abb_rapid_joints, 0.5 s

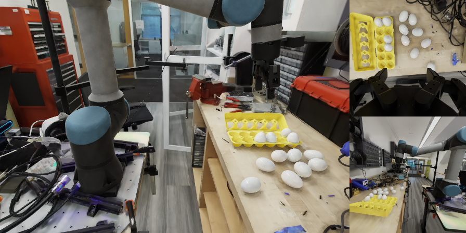R joints -187 -92 105 -115 -90 -2, 528 76 274, 19 -2 -98, -8 -100 0, 85. Camera 223 -465 455, 4 90 -44, 100 -4 2
MoveAbsJ [-186.6,-91.5,105.0,-114.5,-89.6,-1.9], vmax, fine, tool0;
g_MoveTo 85.0;

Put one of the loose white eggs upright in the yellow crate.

MoveAbsJ [-186.6,-90.0,104.2,-114.1,-89.7,-3.8], vmax, fine, tool0;
g_MoveTo 53.0;
